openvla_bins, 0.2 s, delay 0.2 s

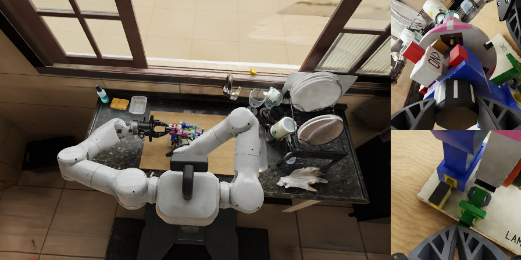R -99 111 1251, -19 -10 98, 95 -28 16, 0. L -157 -4 1237, 95 3 30, -13 94 33, 40. Camera 1209, 1 -47 -88

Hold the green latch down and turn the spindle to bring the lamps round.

128 128 128 128 128 128 0 128 127 128 144 131 127 0
